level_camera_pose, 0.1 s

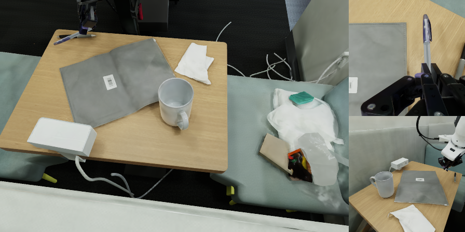R -286 455 542, -47 86 -20, -41 -1 91, 9. Camera 552, 0 89 46, 100 0 0
R428614386453586480459499591009

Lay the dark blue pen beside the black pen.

R415623391444579473456500590000
